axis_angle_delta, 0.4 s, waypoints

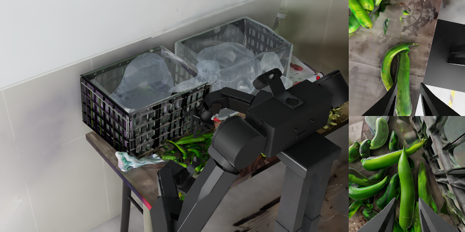R 522 -72 63, 16 45 -88, 93 -36 -1, 32. L 285 148 53, 8 -42 -91, -98 -20 1, 33. Camera -803 1049 1552, 62 -47 -63, -61 -79 0

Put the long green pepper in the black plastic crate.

right position: 0.4 1.6 -3.4; rotation: -0.48 -0.06 0.87 0.5
left position: 1.2 -1.6 -3.9; rotation: -0.10 0.13 -0.99 0.3; gripper: 3.4
